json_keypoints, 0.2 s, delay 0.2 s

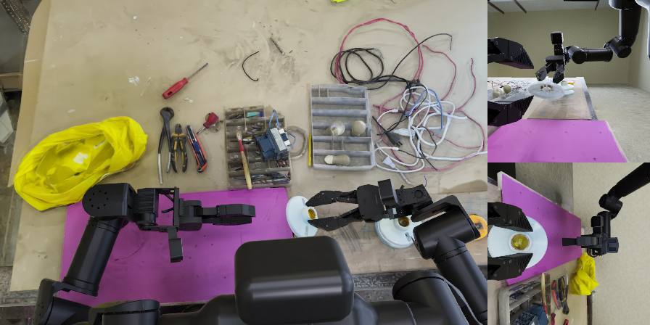R 294 -131 135, 2 92 -38, 100 -3 -1, 40. L 295 27 160, 0 -98 -18, 1 18 -98, 49. Camera -2 58 1188, 39 -2 -92, -8 -100 -1
{"right": {"points": [291.4, -242.2, 181.3, 264.2, -130.5, 135.9, 323.7, -132.2, 135.1]}, "left": {"points": [295.4, 144.9, 180.8, 295.3, 32.9, 125.5, 294.6, 20.6, 193.5]}}

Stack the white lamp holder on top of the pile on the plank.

{"right": {"points": [280.9, -280.5, 202.8, 278.6, -176.1, 142.8, 298.5, -177.9, 142.3]}, "left": {"points": [295.7, 188.7, 186.4, 296.1, 77.2, 130.1, 295.8, 64.4, 198.7]}}
